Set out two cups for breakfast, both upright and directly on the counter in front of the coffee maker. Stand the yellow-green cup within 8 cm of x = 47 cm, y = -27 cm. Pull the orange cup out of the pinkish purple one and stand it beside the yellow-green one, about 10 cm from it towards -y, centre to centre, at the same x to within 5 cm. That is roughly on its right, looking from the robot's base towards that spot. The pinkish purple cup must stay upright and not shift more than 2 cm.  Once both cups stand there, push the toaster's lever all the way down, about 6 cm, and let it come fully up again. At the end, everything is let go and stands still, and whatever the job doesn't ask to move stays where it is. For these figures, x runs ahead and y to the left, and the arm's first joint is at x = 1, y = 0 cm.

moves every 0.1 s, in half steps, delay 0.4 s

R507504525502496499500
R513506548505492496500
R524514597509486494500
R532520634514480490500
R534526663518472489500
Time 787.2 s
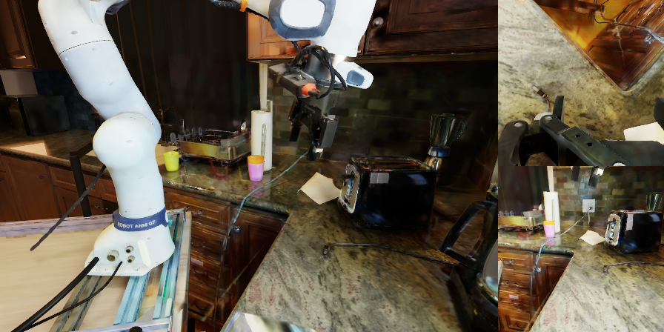C518 R529539394482596520469475592088e425447390

R533530675521468486500
R525532678525464485500
R519532677527462484500
R506532675526460482500
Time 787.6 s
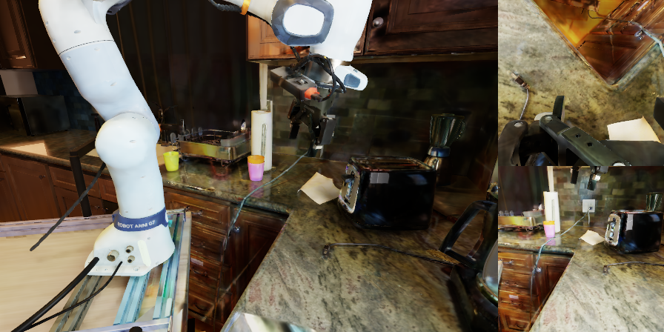C518 R532541411482596523461471587088e427447391

R496530675528460482500
R480530671528458482500
R469528668530458480500
R454528660530456480500
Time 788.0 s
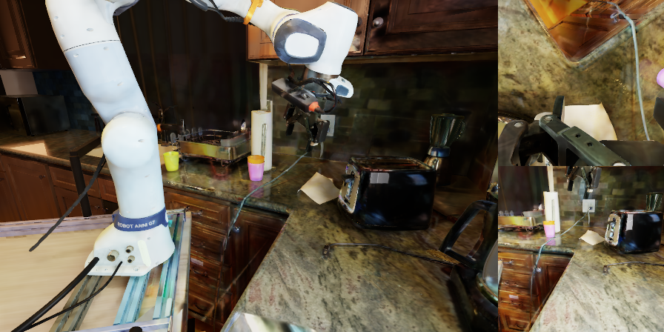C518 R534545438483593532443465574088e432447394

R442528653530456480500
R427526642530456480500
R416526633532458479500
R403524622532458479500
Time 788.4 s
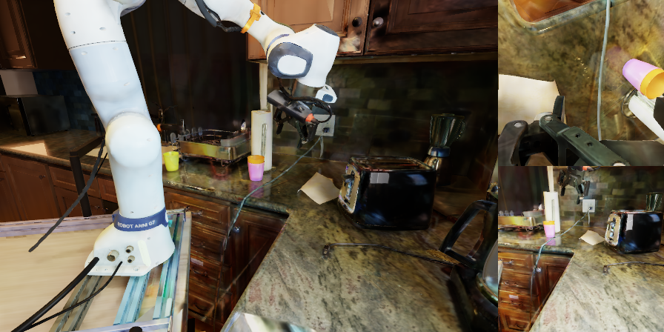C518 R530549465483589541426461555088e436447398

R394524612530458480500
R384524606529458478500
R378522601529458478500
R372520595531458477500
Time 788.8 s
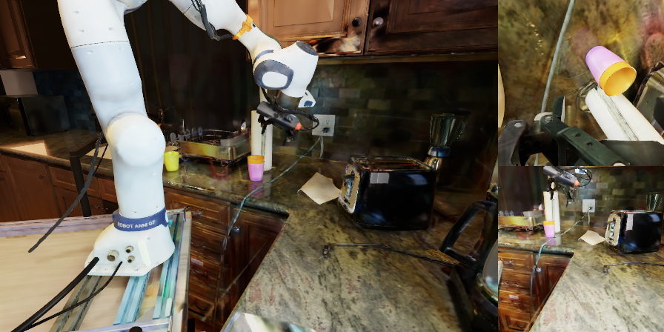C518 R517553487479584550413461530088e436447400

R367520590531458477500
R361520583531458477500
R356520579531458477500
R349522570529460478500
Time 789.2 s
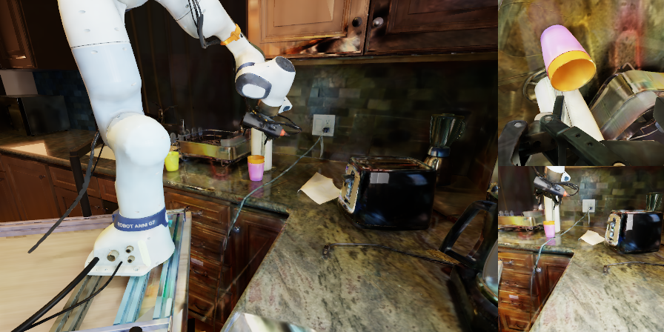C518 R498557504474578557406466504088e435447402

R346524565529460478500
R340526554527462478500
R338528544525464479500
R335528534524466481500
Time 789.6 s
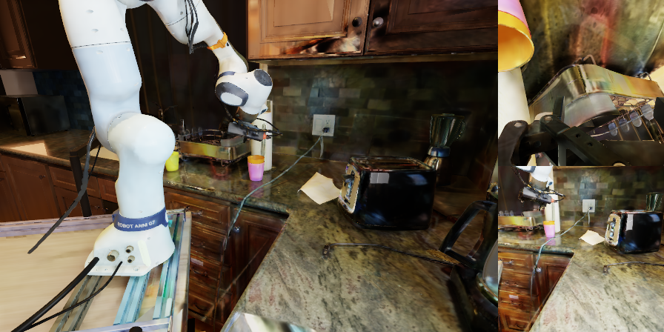C518 R478559516468572562405474481088e433447403

R334528529524468481500
R336532528520472482500
R339536531518476483500
R351546540511484487500
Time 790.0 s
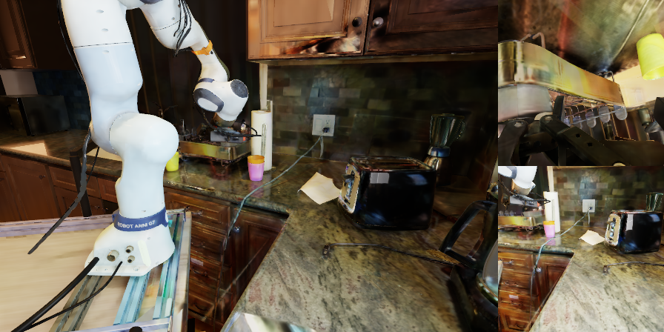C518 R449563525459565564411487457088e431447406

R365556553508492490500
R402556560504496493500
R434556563
R472542551
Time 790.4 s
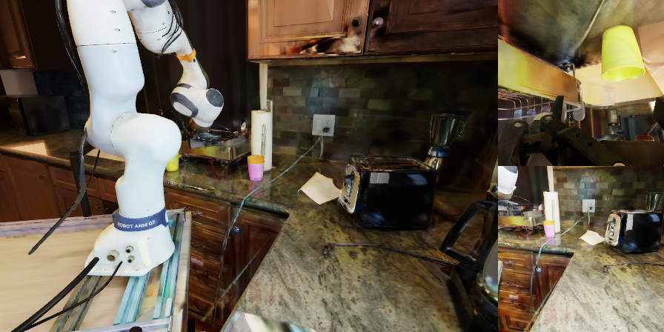C518 R426567529455562564416496445088e429448409

R496526538
R505514526
R507502517
R508498512
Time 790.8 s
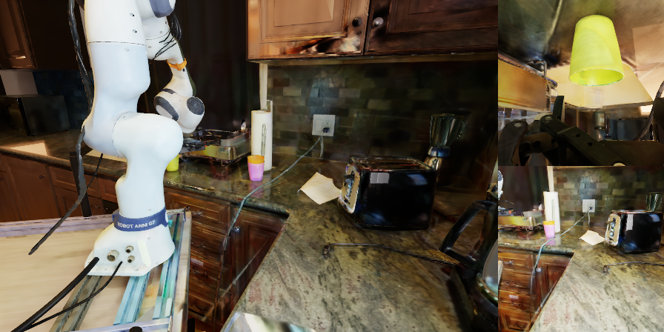C518 R408574535453561564419498442088e430450418

R507496511
R504498507
R501500504
hold
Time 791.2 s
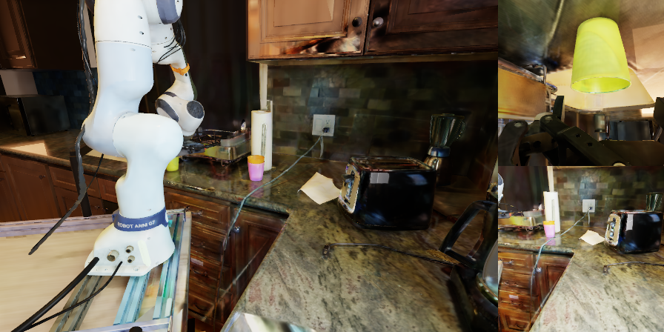C518 R408576537454562564418499442088e431451423

hold
hold
hold
hold
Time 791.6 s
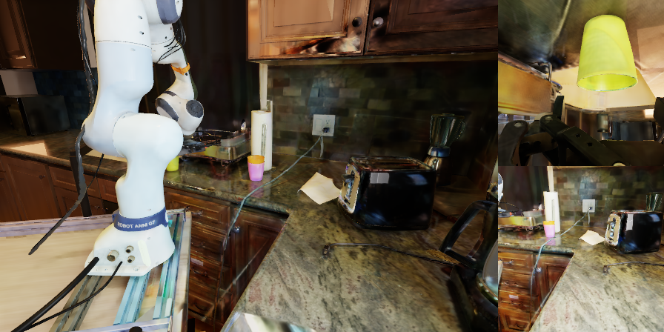C518 R409576538455562565418500443088e431451423

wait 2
R489510507
R481522513
R473532524
R470540533
R471542539
R476540540
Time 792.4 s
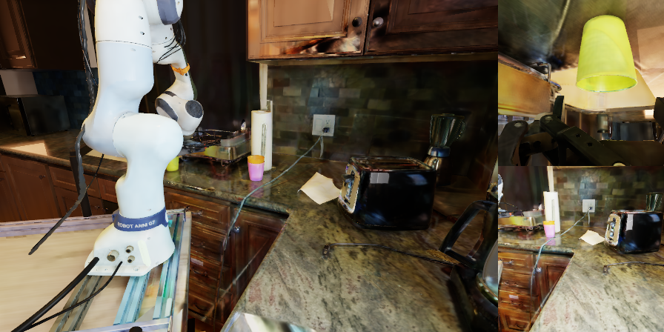C518 R408577539455562565418500443088e432452425

R481536536
R484530531
R487524528
R488522526
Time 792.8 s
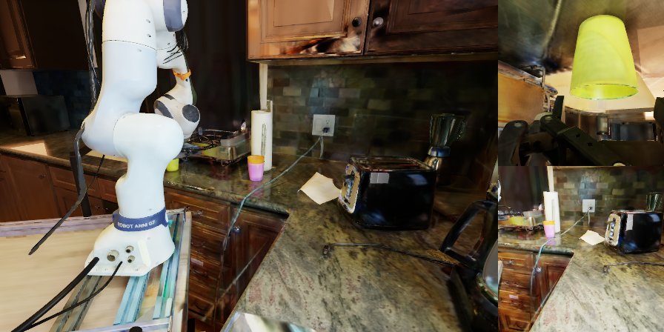C518 R403582543455562565418500443088e433454431

R493514521
R497508513e487506512
R502504508e485502504
R503500503
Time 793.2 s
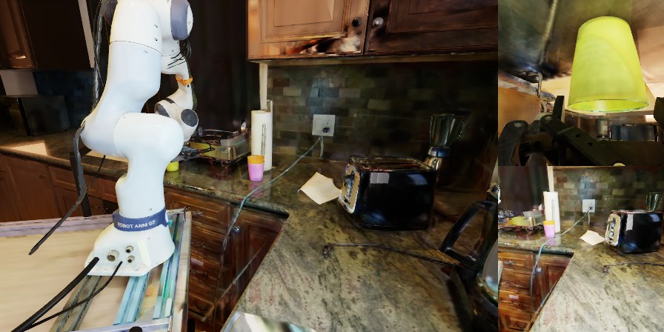C518 R401586547455562564418500443088e434457437

R501496502
R501494504
R503494503
R501494502
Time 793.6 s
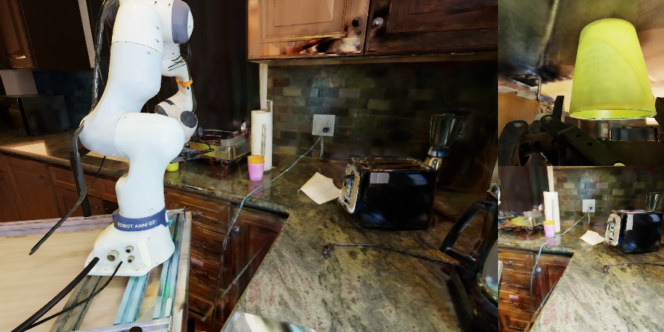C518 R400587548455562564418501442088e433459439

R498494501501502504460
R496496499501500504460
R497496497501500502460
R499498496501500502460
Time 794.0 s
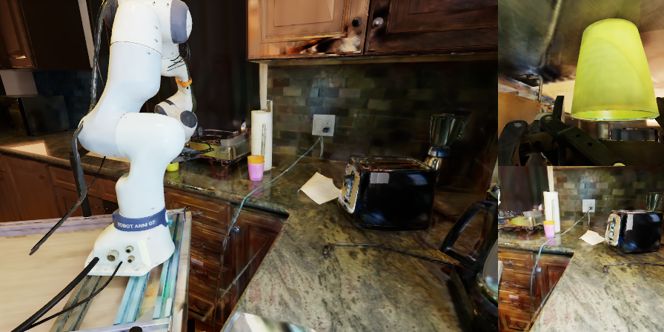C518 R401587549456563564418501443088e433459440

R499498496500500500460
R499498496500500500460
R502478493
R504458491
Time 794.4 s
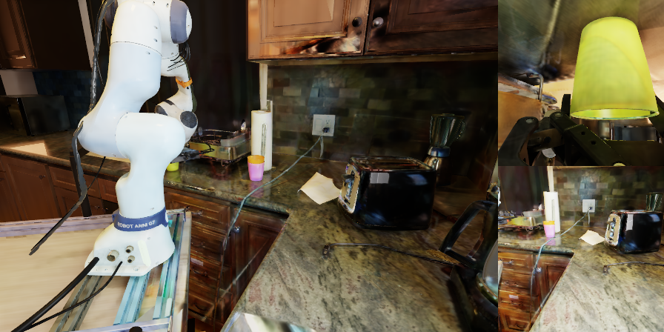C518 R400587549455562565418500443076e433459440

R519442470
R531432448
R544434426
R555438413
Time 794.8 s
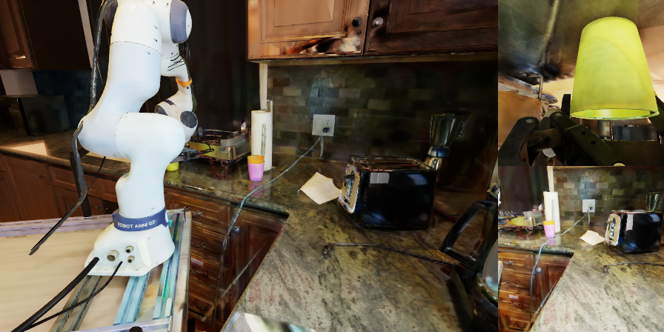C518 R400586549455561565417499444076e432458438

R550448416
R544456424
R528472445
R515484465
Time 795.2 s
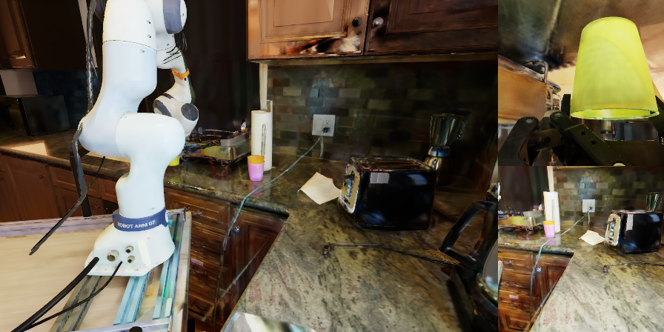C518 R404578545456561565417499444076e431454430

R509492479
R506498490
R507500494
R505500496
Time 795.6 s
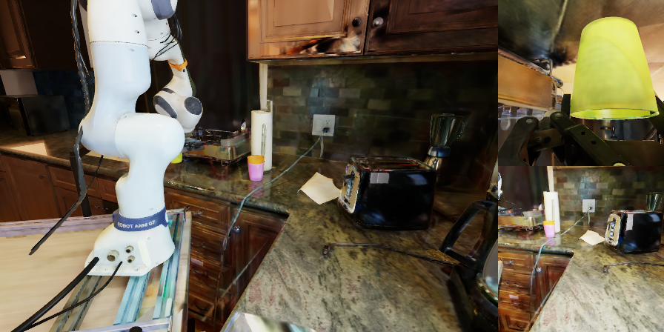C518 R410572535456561566417500445076e429450418

R506498498
hold
hold
hold
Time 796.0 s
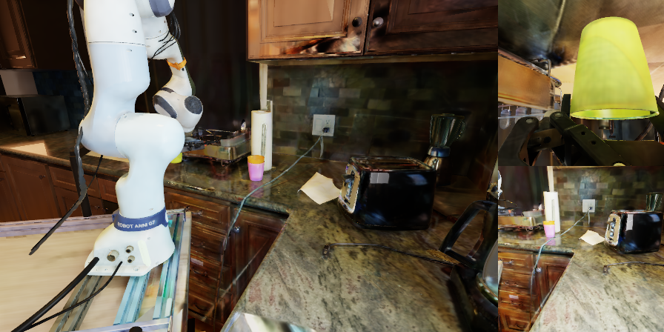C518 R410572534456561565417500444076e429449416

hold
hold
hold
hold
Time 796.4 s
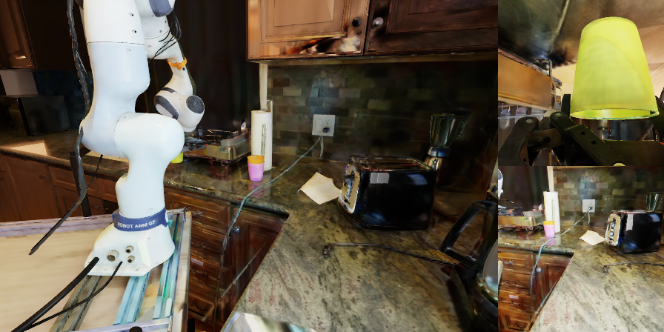C518 R411572534455562565418500443076e429449416

hold
R519486493
R538468488
R574438474500506500490
R602414464502512501490
R630406452502522501490
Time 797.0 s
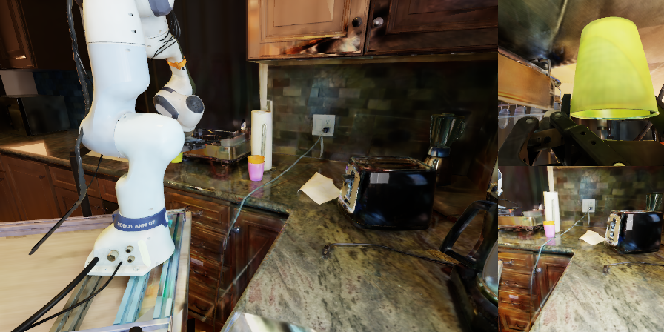C518 R411572534455562565418500443076e429449414

R645406440503528503490
R654426433503532503490
R659446430503532503490
R661468429503534503490
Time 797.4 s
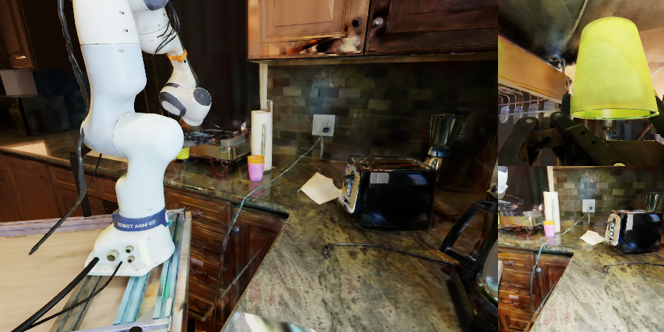C518 R425563531459563566415500447076e427448406

R662484433503536503490
R661492427502538501490
R658496424502540501490
R654494412501542502490
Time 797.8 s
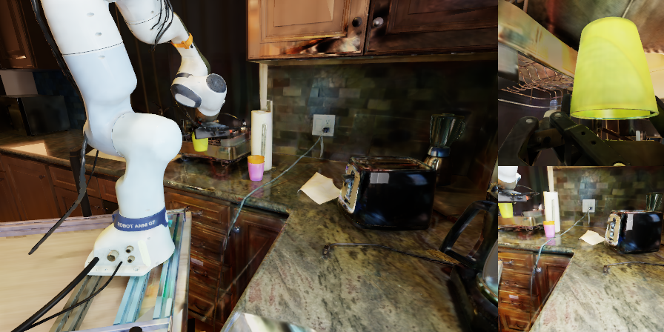C518 R450554521471563572407501463076e424447393

R652494403500544500490
R649494391500546500490
R642494383501548498490
R638494375501548498490
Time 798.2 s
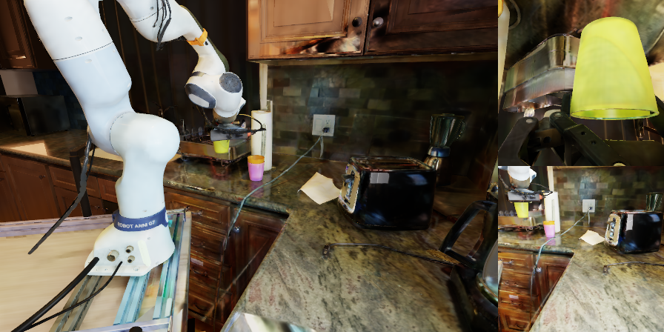C518 R471554511484562577402500480076e423448388

R635494370499550498490
R629494365499550498490e466508480
R626494362499550498490e470508488
R623494357499550498490
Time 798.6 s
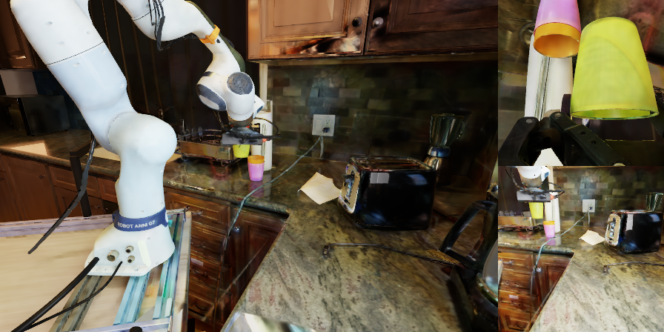C518 R496554493504562578400499506076e420449383

R622496353499550498490
R616496348499552498490
R613498345498550499490
R608498342498550499490
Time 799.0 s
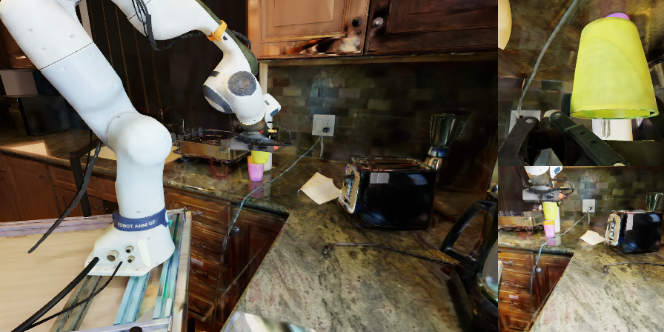C518 R515553472524562575405499531076e416450381

R605496339498550499490
R604496333498548499490
R601496330498548499490
R595500323496546499490
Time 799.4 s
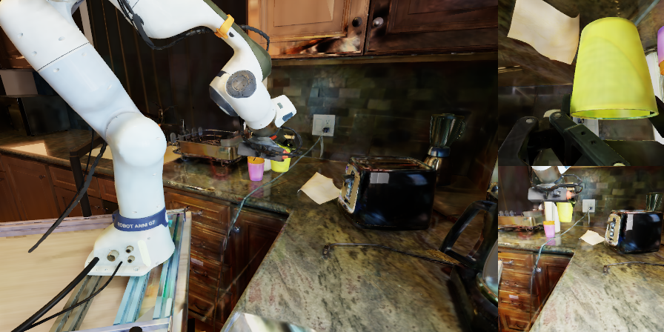C518 R531553450542562567416499554076e413451380

R589504318494546500490
R580508313492544500490
R572510308492542500490
R563512305490540501490
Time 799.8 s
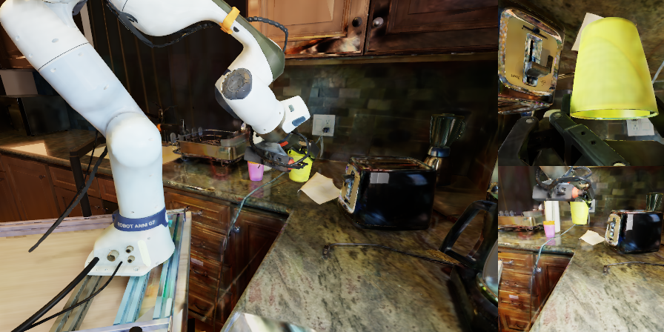C518 R543552426557560556431498573076e413451381

R558512300490538501490
R553514297490534501490
R550514296490532501490
R548538304490526501490
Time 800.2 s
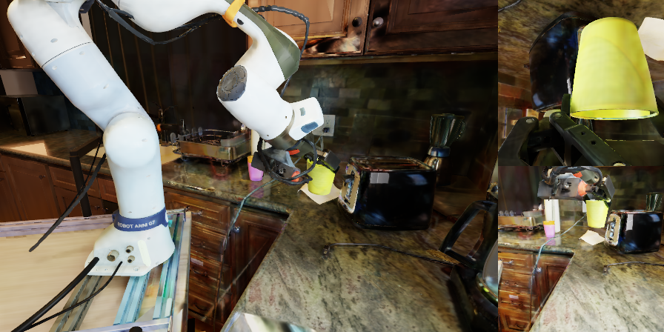C518 R550551403567560544447496585076e414450381

R547564315490520503490
R540614358490510503490
R538656394488506503490
R533666431486502504490
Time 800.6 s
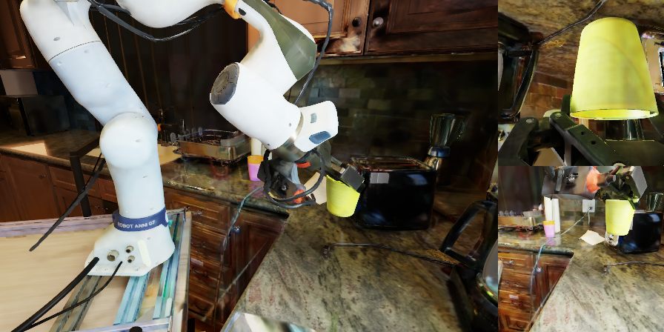C518 R555551372575560529466497594076e421449382

R532662450485502504490
R530628459483500505490
R530594459484500502490
R528566459484502500490
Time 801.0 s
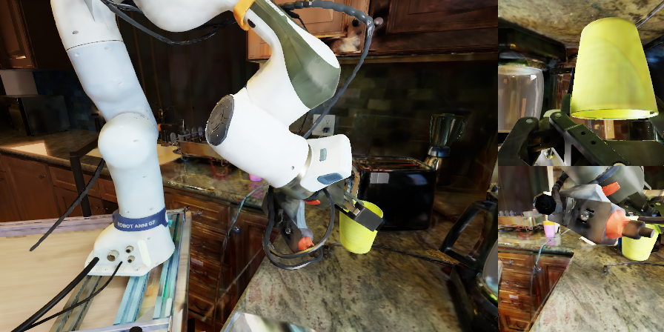C518 R557566359576558528470494595076e437449385

R526548460485502498490
R524530465486502495490
R520518468486502495490
R518510468488502495490
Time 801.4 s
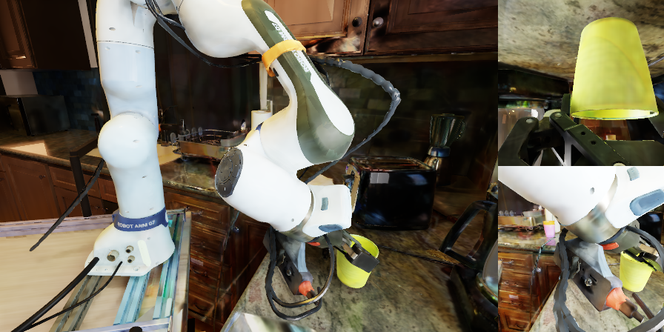C518 R558583358574562527469494595076e456452390

R519506470488502495490
R519504470488500495490
R519504470489500497490
R516506475489500497490
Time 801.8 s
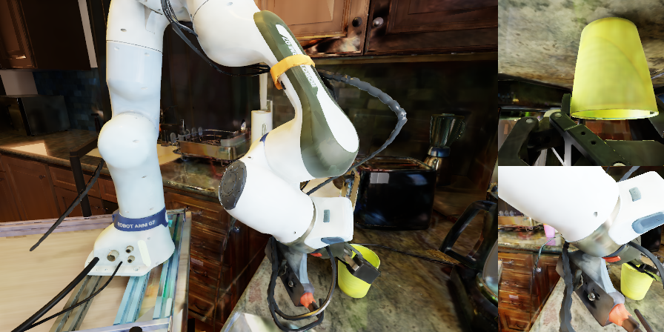C518 R558586357574562527470495595076e461454391

R510506485491500498490
R504506493
hold
hold
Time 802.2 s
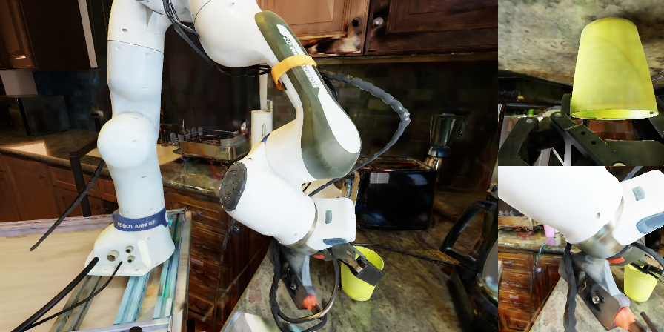C518 R560586354575561525470498595076e462454391

R497500503
R497500503
R497500503
R497500503
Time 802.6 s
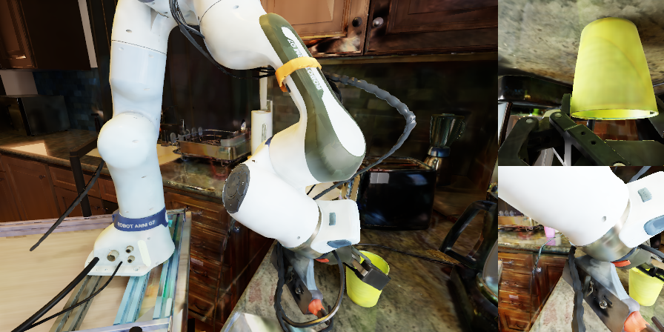C518 R561586353575562523470501595076e464455392

R497500503
R497500503
R497500503
R497500503
R497500503501500502514
R497500503501500502512
R496500501501500502512
R498500501501502502506
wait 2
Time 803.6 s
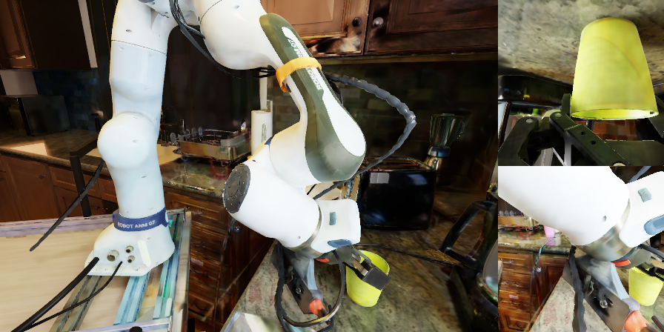C518 R561587354575562523470501595082e464455392

R499496498
R501496498
R502496499
R502494499
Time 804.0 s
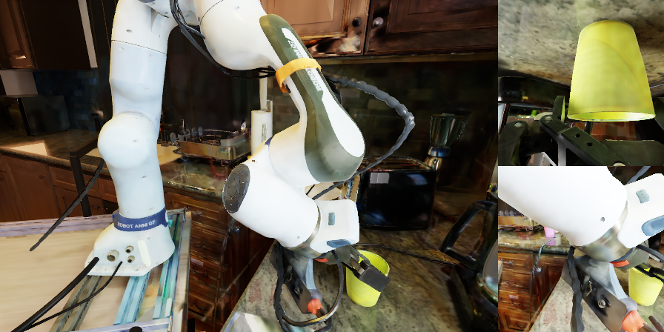C518 R561587354575562523470501595088e464455392

R502494499
R498470499
R493448498
R479406514500494500500
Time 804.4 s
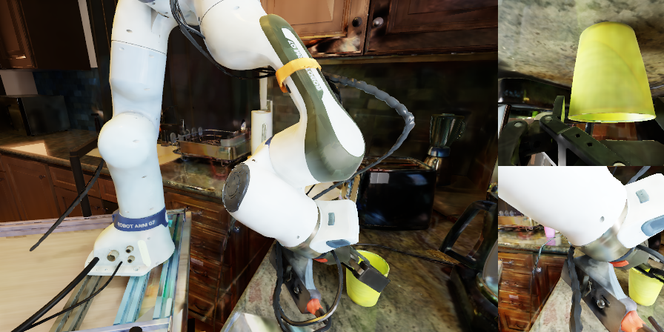C518 R560587353575562523470501595088e464455392

R467372532498488501500
R454376583497480503500
R444390629496474501500
R437426671495468504500
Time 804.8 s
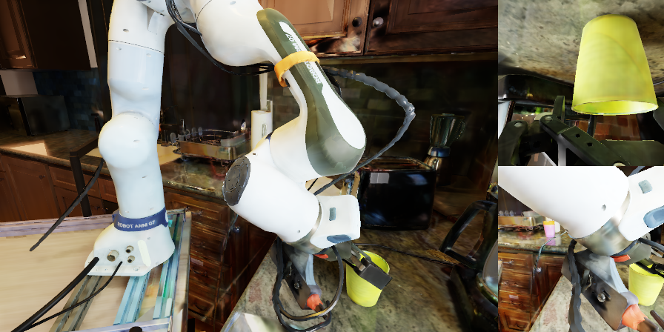C518 R561584353574563522471501596088e459453391

R434456690492462508500
R432476693489458511500
R432488686485456512500
R433492682483456515500
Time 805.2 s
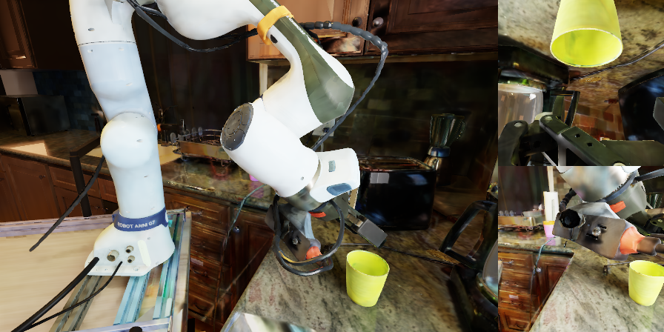C518 R556567365570566526462503593088e437449385

R432494678483456515500
R433496674484456517500
R430498670482456517500
R429502666482456517500
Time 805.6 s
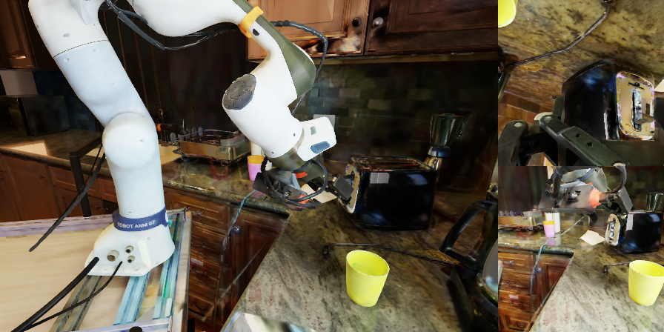C518 R548563394559572536443505582088e422449384

R427504667482454519500
R425508666483454521500
R424510664483456523500
R426508663483458523500
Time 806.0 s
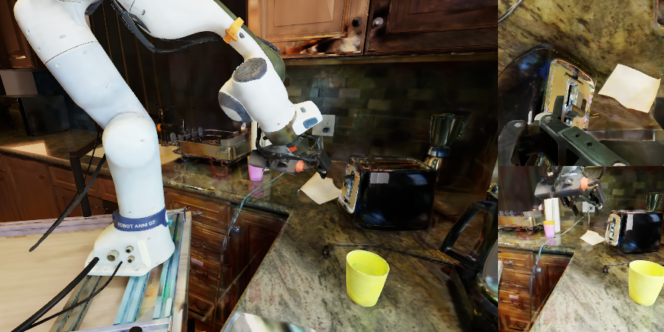C518 R541560418548578541428508569088e416449386

R429506666483460523500
R432508668483462523500
R432514670483464523500
R435518671485470523500
